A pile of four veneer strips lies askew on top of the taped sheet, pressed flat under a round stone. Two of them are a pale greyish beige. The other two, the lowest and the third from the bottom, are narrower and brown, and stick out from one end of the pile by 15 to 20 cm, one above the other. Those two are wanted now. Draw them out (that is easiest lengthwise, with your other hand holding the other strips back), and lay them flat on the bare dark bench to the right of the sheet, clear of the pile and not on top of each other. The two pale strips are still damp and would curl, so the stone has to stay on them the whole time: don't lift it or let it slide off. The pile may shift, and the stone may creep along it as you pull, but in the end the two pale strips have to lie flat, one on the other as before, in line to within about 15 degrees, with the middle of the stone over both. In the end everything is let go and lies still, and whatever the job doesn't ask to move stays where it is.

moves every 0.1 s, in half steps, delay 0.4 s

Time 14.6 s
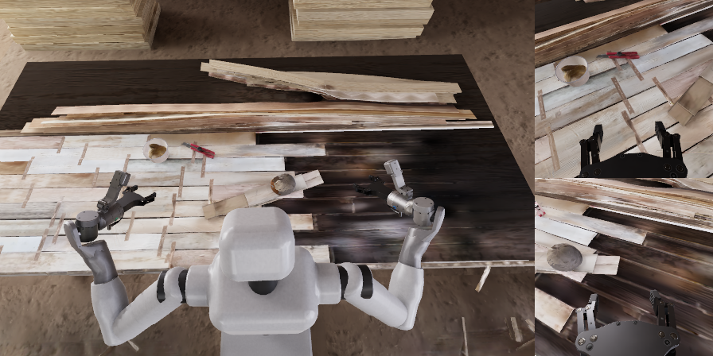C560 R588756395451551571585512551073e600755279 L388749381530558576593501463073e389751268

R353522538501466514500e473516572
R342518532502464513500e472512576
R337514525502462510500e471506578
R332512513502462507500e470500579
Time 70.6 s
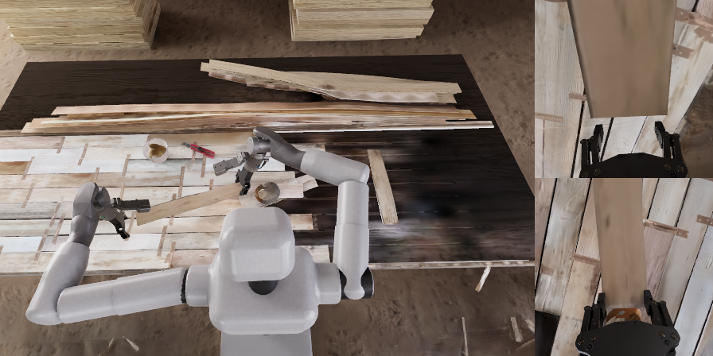C560 R472770395466593488468500595053e561693361 L362781357500600501533501406071e369700278

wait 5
R505500504e506500500
R517502517503506503490e518500497
R538502535503516505490e536498494
R562504550503526505490e554494488
R583504563506532505490e570494483
R605506568509538505490e582494475
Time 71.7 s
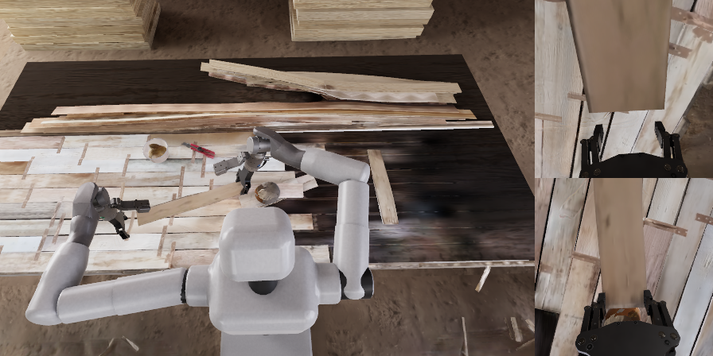C560 R472770395466594488467500595053e561691361 L362781356500600501533501406071e369700277

R624508571509544508490e592494465
R645510567509550508490e598494455
R664512560509554505490e603498443
R677516545506558505490e602502432
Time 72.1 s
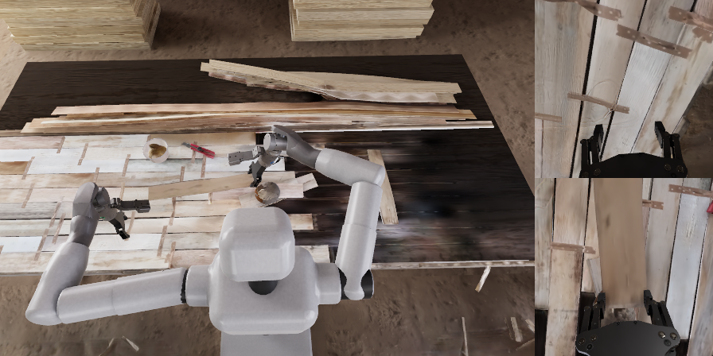C560 R486771406461592500487494599053e573690358 L362781356500600501533501406071e369700277

R687520527505560507490e603506419
R697528509505562504490e597510407
R696532485502564504490e589514397
R688538460499564504490e580520390
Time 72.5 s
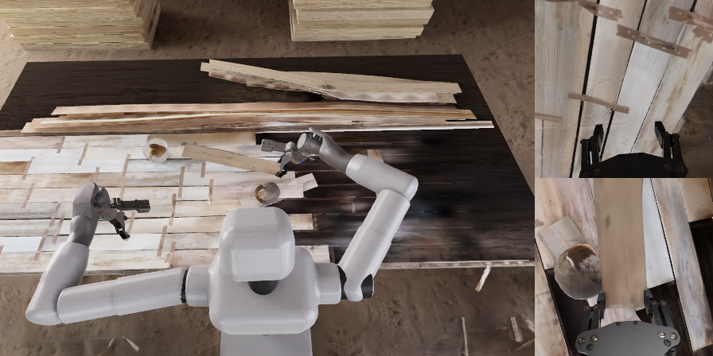C560 R516773420460589522525488596053e593690348 L362781356500600501533501406071e369700277

R677544440497564503490e568524385
R659548420495560503490e556528385
R638550405490556505490e543530384
R615550395489552507490e530534387
